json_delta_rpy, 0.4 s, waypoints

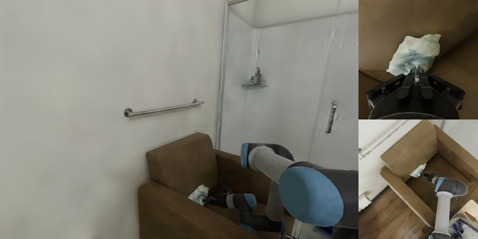R 622 -307 -312, 91 16 -38, -18 -69 -70, 9. Camera 150 542 448, 62 -75 -23, -77 -64 2

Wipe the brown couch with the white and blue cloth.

{"arm": {"position": {"x": 2.2, "y": 32.7, "z": 2.0}, "rotation": {"roll": -0.2, "pitch": -0.1, "yaw": 0.1}, "grip": 0.00}}
